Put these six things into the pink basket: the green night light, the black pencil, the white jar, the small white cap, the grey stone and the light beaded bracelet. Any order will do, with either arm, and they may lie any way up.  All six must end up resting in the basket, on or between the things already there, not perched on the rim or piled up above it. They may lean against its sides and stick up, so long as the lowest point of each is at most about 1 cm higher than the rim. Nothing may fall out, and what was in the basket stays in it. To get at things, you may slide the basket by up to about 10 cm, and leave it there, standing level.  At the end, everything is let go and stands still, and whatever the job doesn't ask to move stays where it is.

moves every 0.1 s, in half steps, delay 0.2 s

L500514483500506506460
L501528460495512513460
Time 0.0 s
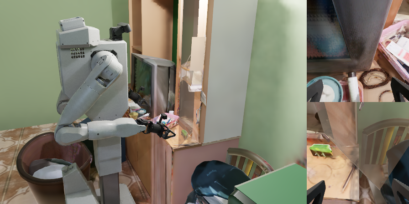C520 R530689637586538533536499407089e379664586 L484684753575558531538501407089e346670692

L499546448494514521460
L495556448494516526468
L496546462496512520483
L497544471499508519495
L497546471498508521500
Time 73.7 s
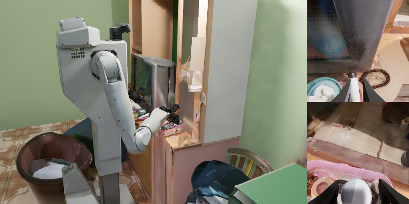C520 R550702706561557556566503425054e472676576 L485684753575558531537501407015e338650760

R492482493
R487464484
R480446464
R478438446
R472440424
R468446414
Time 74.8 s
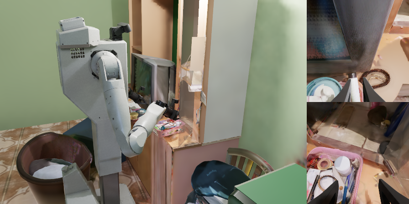C520 R542685687560557556566503425054e467668557 L485684753575558531537501407015e338650760

R499492482
R501488486
R496488488
R494492487
R496498490
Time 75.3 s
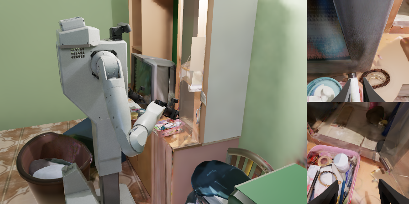C520 R541682683560557556567503425054e469665553 L485684753575558531537501407015e338650760

R500498494
Re508494497
Re508494497
hold
R504496501
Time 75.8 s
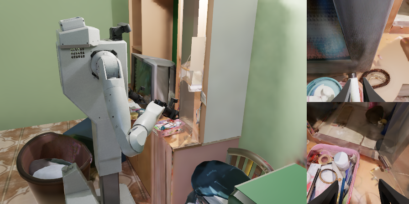C520 R540682682560558556566503425054e468664551 L485684753575558531537501407015e338650760

hold
hold
hold
hold
hold
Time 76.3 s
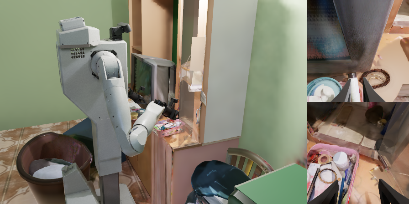C520 R540682681560557555566503425054e469664551 L485684753575558531537501407015e338650760

hold
hold
hold
hold
hold
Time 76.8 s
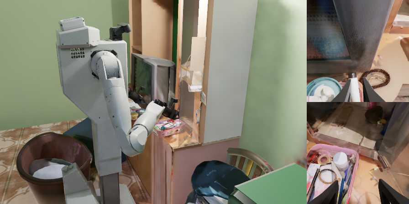C520 R540682681560557555566503425054e469664551 L485684753575558531537501407015e338650760

hold
hold
hold
hold
hold
